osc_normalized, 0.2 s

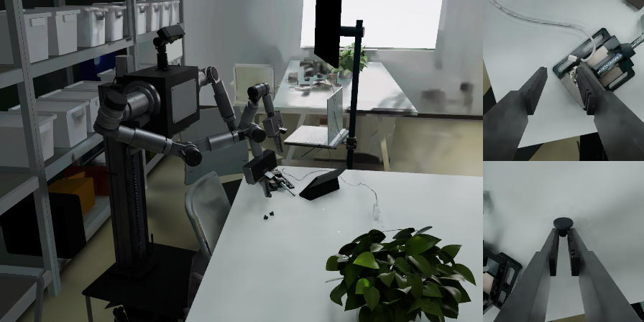R 411 106 44, 17 20 -96, -38 -89 -25, 9. L 387 393 139, 28 -2 -96, 0 -100 2, 30. Camera 940 -1679 870, -32 88 -34, 94 34 0

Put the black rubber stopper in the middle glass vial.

[0.006, 0.002, 0.008, 0.000, 0.000, 0.000, 1.00, 0.000, 0.000, 0.000, 0.000, 0.000, 0.000, 0.34]
